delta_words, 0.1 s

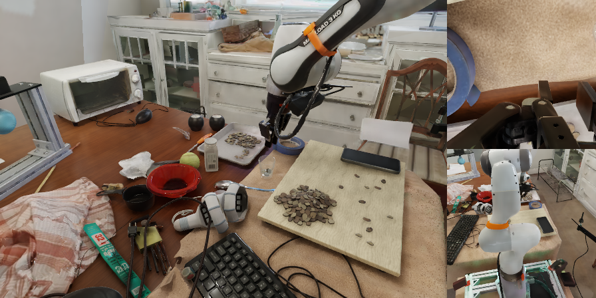R 151 408 734, -7 100 6, -71 -1 -71, 27. Camera 501, 0 51 86, 100 0 0

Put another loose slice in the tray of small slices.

R right 41 up 7 near 40 tipaway 1 cw 1 tipright 1 open 1
